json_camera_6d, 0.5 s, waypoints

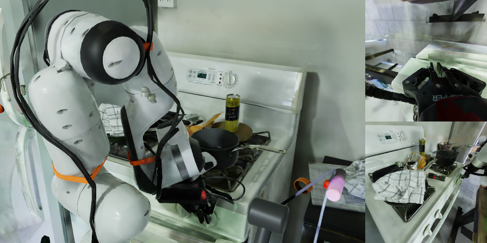R 68 298 1086, 32 86 40, -86 9 50, 19. Camera 656, -1 -92 -40
{"arm": {"position": [0.068, 0.298, 1.086], "rotation": [-0.390, 0.504, -0.771, -0.864, 0.090, 0.496], "gripper": 0.019}}

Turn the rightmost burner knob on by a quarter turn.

{"arm": {"position": [0.071, 0.299, 1.093], "rotation": [-0.223, 0.515, -0.828, -0.742, 0.461, 0.487], "gripper": 0.000}}
